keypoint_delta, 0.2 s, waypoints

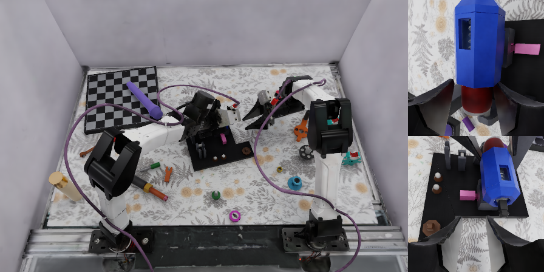R 136 855 568, -96 23 -17, -21 -14 97, 32. L 1 860 581, 45 70 56, 24 51 -83, 55. Camera 963, -2 86 51, 100 2 0

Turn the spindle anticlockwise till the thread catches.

R500500500501501496499500504 L489493511500508464500537467
